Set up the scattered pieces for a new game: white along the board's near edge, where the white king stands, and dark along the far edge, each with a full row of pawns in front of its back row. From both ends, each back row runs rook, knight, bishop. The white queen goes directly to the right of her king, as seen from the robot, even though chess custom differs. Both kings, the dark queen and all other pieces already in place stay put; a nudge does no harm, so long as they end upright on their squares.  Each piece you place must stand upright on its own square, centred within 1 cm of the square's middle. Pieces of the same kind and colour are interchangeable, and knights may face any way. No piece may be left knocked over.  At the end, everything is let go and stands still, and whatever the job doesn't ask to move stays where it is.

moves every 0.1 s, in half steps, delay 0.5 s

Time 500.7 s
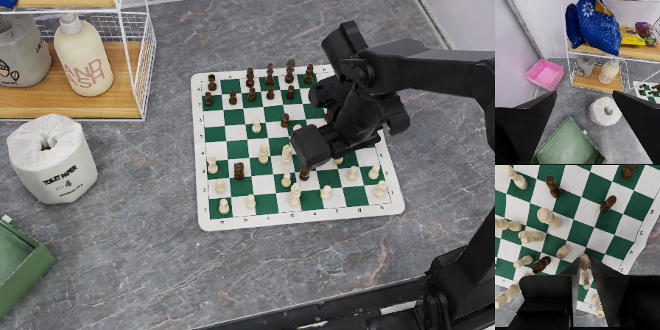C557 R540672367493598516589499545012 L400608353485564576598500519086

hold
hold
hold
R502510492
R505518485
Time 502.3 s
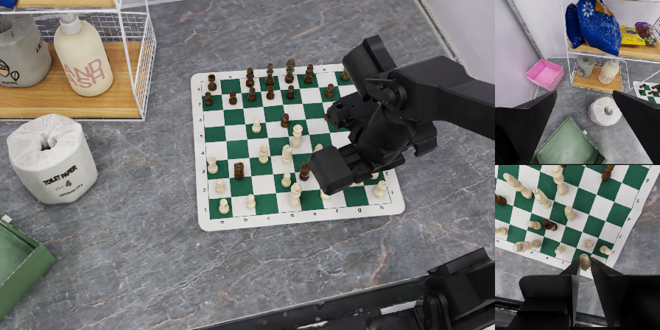C557 R545666351493599515589499546012 L400608353485564576598500519086

R499514502
R500508500
hold
R500502500500500500516
R499502502500500500516
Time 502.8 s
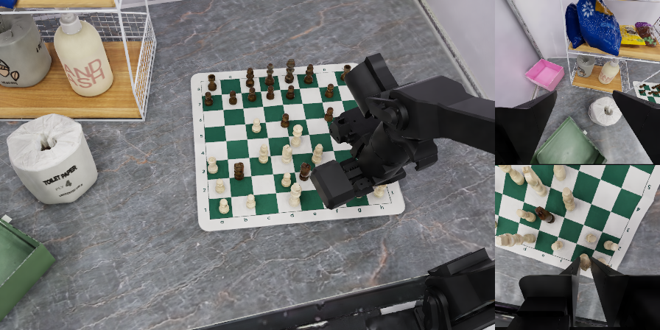C557 R546670349493599516589499545012 L400608353485564576598500519086

R499486502500500500515
R500472500
R500434500
R498406499
R498436499
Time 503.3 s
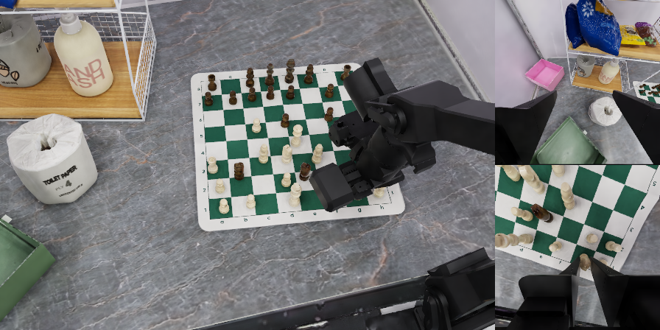C557 R546672349493599516589499545021 L400608353485564576598500519086

R501480498
hold
hold
hold
hold
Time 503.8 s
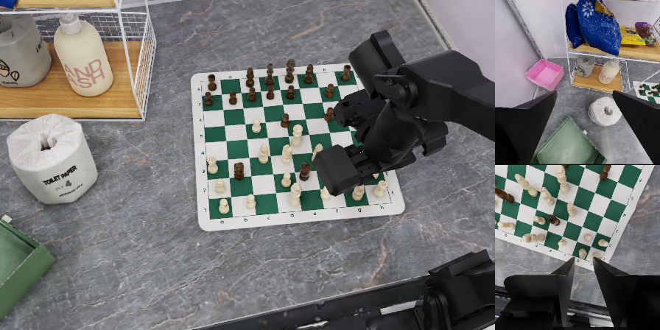C557 R546659349493599515589499546028 L400608353485564576598500519086

R484510504
R450534506
R422556502
R432550497
R466526496
R492506500
hold
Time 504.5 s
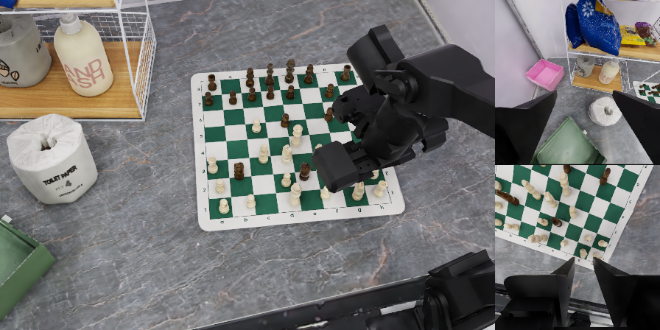C557 R545659349493599516589499546028 L400608353485564576598500519086

hold
hold
R500512500
R500524500
R502530501
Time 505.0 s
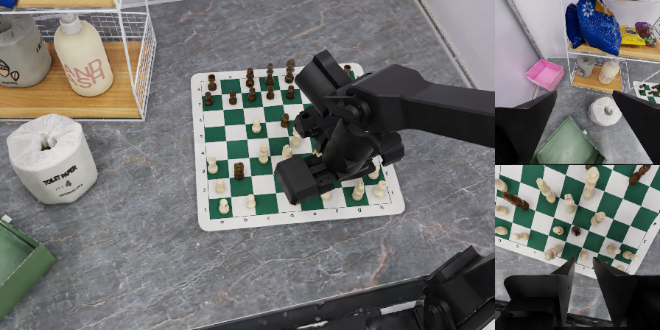C557 R533667349493599516589499545028 L400608353485564576598500519086

R502524501
R499516502
R500512500
R500508500
R500506500
R500504500502500501472
R500502500502500501472
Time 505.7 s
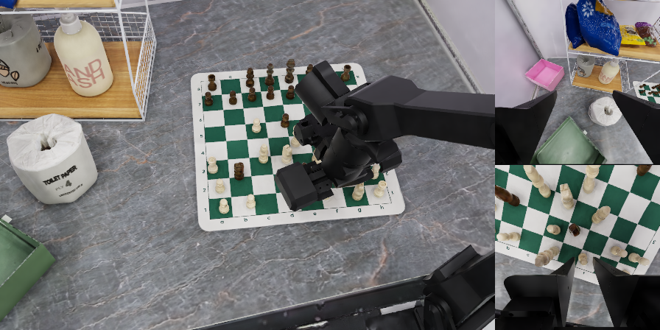C557 R533672349494599515589499545028 L400608353485564576598500519086

R501490498500500500487
R501476498500500500492
R506462523500500500492
R513456548500500500492
R509470538
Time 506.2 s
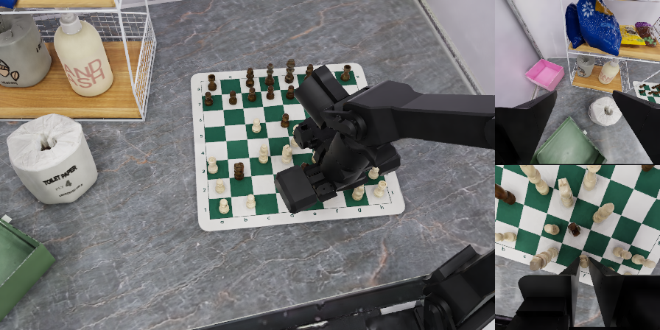C557 R533674349493599516589499545010 L400608353485564576598500519086

R503490511
hold
hold
hold
hold
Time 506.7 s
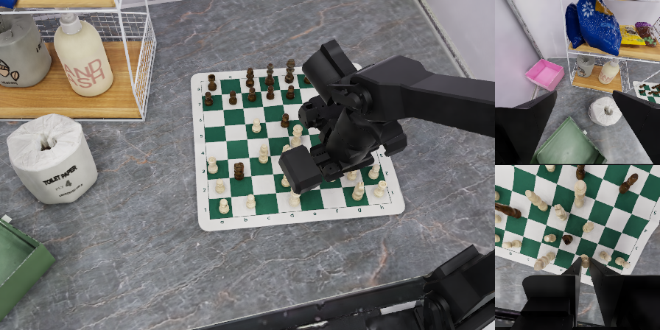C557 R535667354494598517589498545008 L400608353485564576598500519086

R502512507
R502520515
R504524516
R502522509
R501522504
R502518501
R500514500
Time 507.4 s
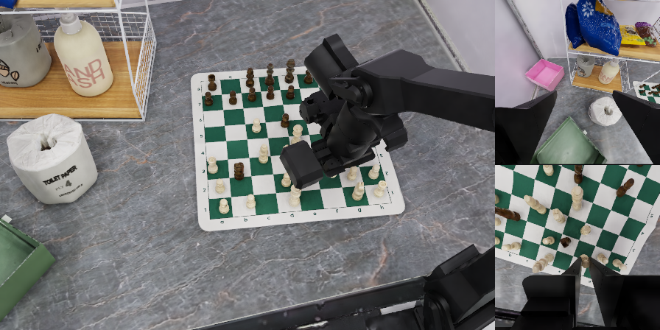C557 R535668356494599516589498545008 L400608353485564576598500519086

R500508500
R500506500
R500502500500500500520
R500502500500500500520
R500474500500500500518
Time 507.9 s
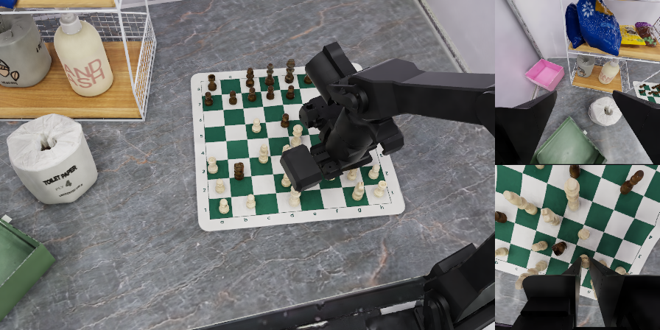C557 R536673357494599516589498545008 L400608353485564576598500519086

R500446500
R490442520
R481454536
R474460546
R476462545
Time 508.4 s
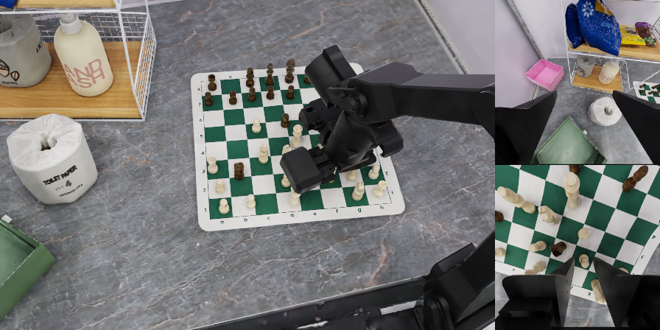C557 R536673357494598516589498545029 L400608353485564576598500519086

R486476527
R495492511
hold
hold
hold
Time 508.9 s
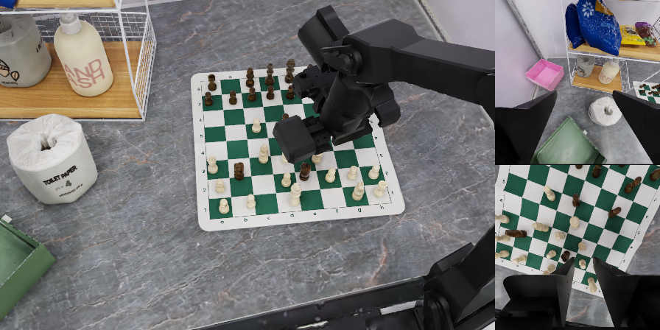C557 R532661364494599516589498545029 L400608353485564576598500519086

hold
R500512500
R500522500
R499530502
R499532502
R499530502
R502530501
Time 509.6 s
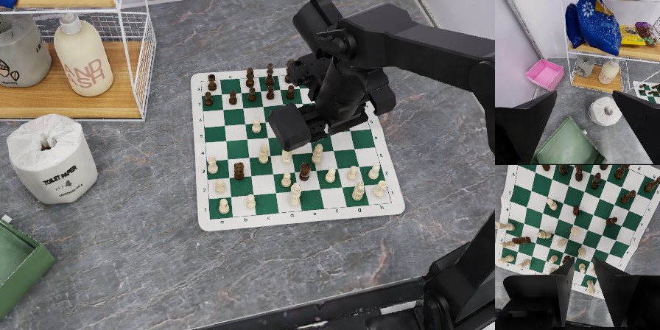C557 R531660366494599516589498545029 L400608353485564576598500519086

R501530502
R500522500
R500514500
R500510500
R500508500
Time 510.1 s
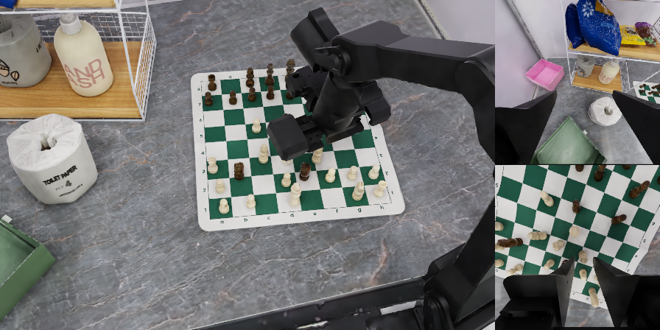C557 R531667367494599516589498545029 L400608353485564576598500519086

R500504500
R500502500500500500471
R500502500500500500471
R500490500500500500487
R501478498500500500489
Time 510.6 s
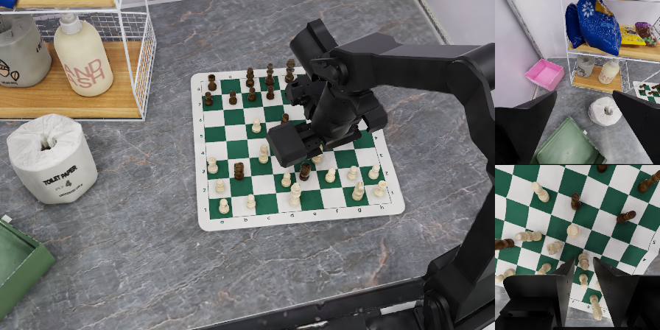C557 R531671367494599516589498545029 L400608353485564576598500519086

R508438479500500500489
R514406458500500500489
R509434469
R503478488
hold
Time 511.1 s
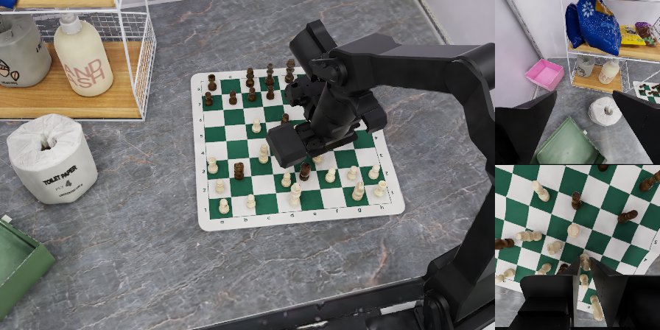C557 R531671367494599516589498545011 L400608353485564576598500519086

hold
hold
R505508483500508500490
R516528446500520500490
R529548417499530502490
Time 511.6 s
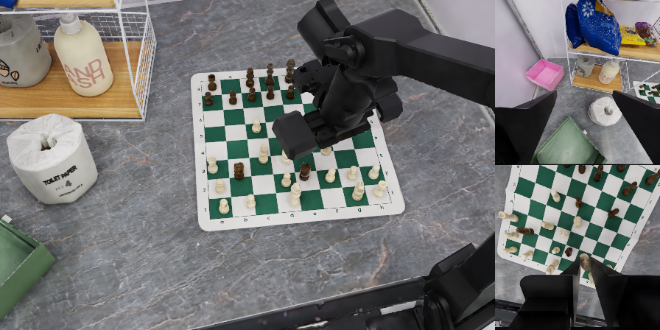C557 R532658361494599515589499546011 L400608353485564576598500519086

R527544429501528502490
R514522467502514501490
R504504493
hold
hold
hold
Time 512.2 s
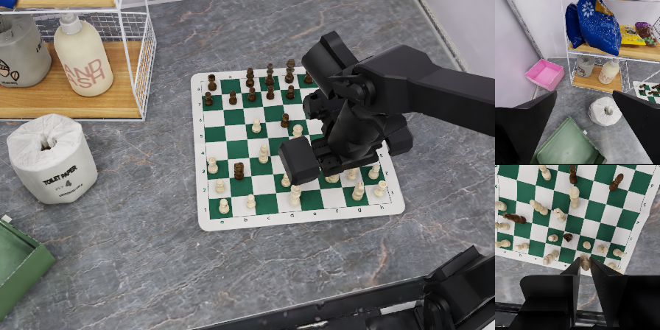C557 R536664350495599516595499533011 L400608353485564576598500519086

hold
R500512500
R498524501
R500530500
R500524500
R500516500
R500512500
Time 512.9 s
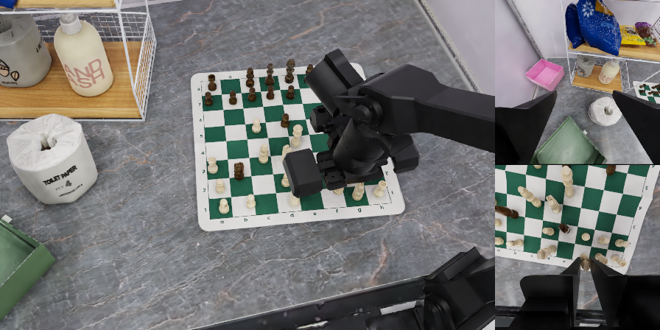C557 R537666348496598517596499529011 L400608353485564576598500519086

R500510500
R500506500
R500504500500500500518
R501502498498500499518
R501474498500500500517
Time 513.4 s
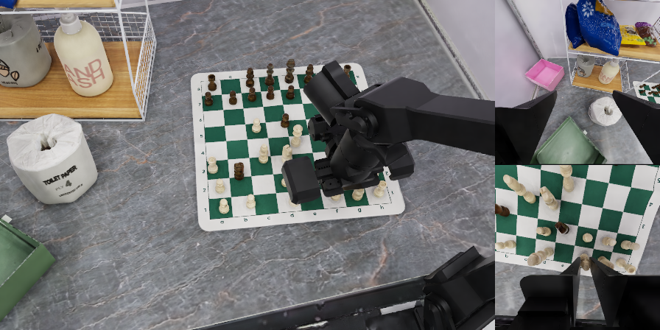C557 R537671348496598517596499529011 L400608353485564576598500519086

R500446500
R492452506
R486472511
R489488509
R497496503
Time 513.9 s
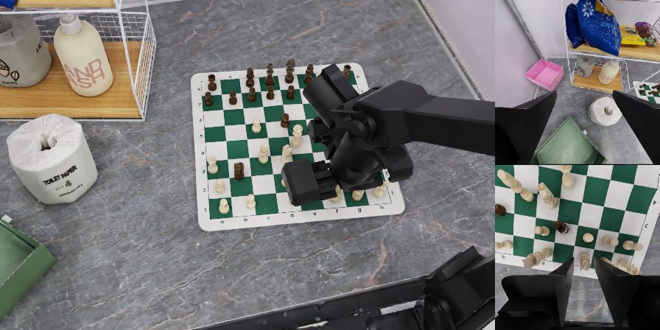C557 R537671348496598517596499529030 L400608353485564576598500519086

hold
hold
R488502513504500501500
R461506539518500503500
R437504558531500509500
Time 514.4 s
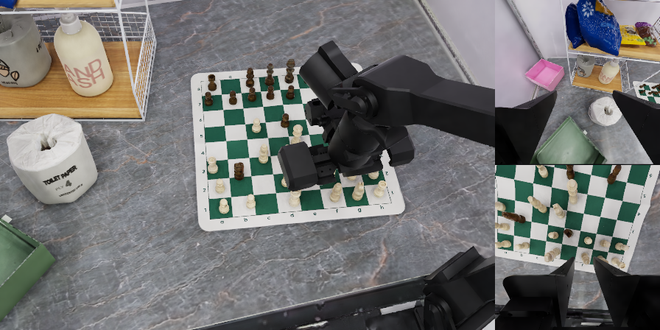C557 R535663349496598518596499529029 L400608353485564576598500519086

R443500550527500508500
R472500523512500503500
R494500507
hold
hold
hold
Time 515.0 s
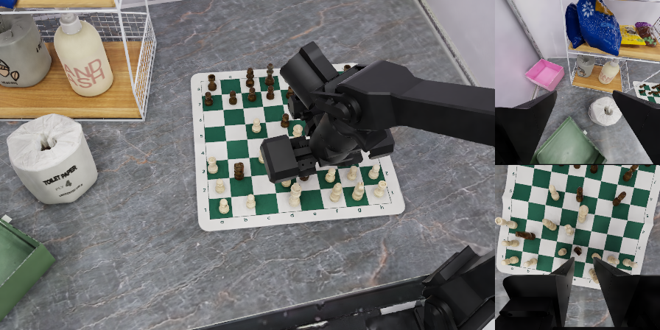C557 R527664357492595530596498529029 L400608353485564576598500519086

hold
R500512500
R499524502
R500532500
R499530502
R500522500
R500514500
R501512498
